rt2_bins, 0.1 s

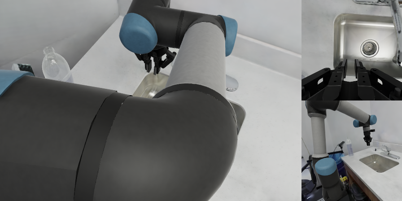R 520 232 179, 0 0 -100, 0 -100 0, 17. Camera 7 14 818, 52 23 -82, 41 -91 1

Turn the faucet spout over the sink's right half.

0 131 117 125 128 128 128 221
